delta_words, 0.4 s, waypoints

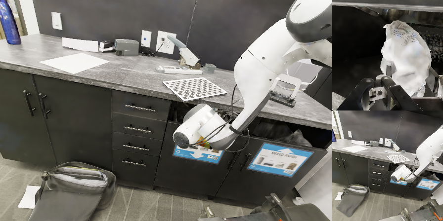R 302 440 724, 54 15 83, -84 16 51, 53. Camera 347, 9 53 84, 99 -17 0

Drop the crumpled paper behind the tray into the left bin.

R left 4 down 10 away 40 tipaway 2 ccw 3 tipright 2 close 40
